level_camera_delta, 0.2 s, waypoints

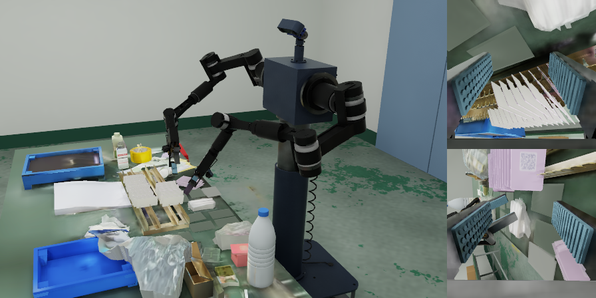R -211 759 1841, 17 48 -86, -23 87 44, 61. L -147 801 1710, -53 84 9, -17 0 -99, 57. Camera 866, 0 34 94, 100 0 0

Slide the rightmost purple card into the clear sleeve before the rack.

R500517478497507495503 L500500500499501500502
